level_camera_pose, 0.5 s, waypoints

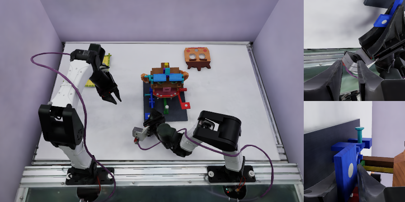R 11 897 441, -56 24 80, 1 -96 29, 15. L -140 773 440, 34 94 1, 85 -32 42, 19. Camera 954, 1 87 49, 100 -1 0
R503724360444524580501404529015 L465693360534594501585468542019

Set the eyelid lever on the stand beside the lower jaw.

R503724360444524580501404529032
